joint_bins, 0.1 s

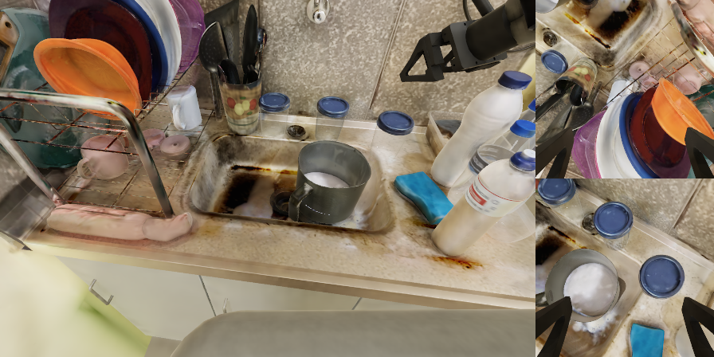R joints -118 57 -107 -89 107 32 -12, 524 -225 265, 61 29 -74, 42 -91 -1, 89. L joints -131 54 -95 -74 24 -47 -83, 439 203 414, 28 -1 -96, -51 85 -16, 89. Torso joints 602. Base. Camera 65 60 462, 70 -2 -72, -1 -100 1

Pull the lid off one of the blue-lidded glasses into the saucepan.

134 124 122 128 136 115 139 252 128 128 128 128 128 128 128 254 128 128 128 128
